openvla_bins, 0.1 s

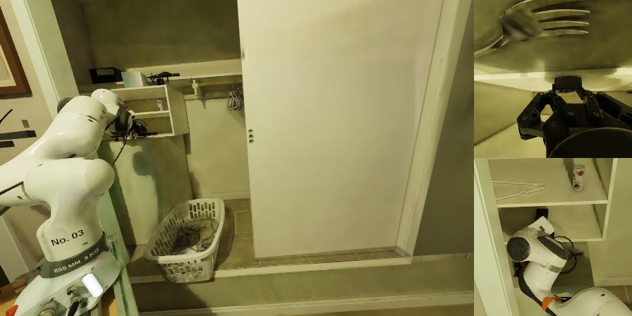R -769 -202 1209, 16 33 93, -99 5 15, 54. Camera 861, -8 -97 -23

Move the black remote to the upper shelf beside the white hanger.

133 127 120 128 126 128 40
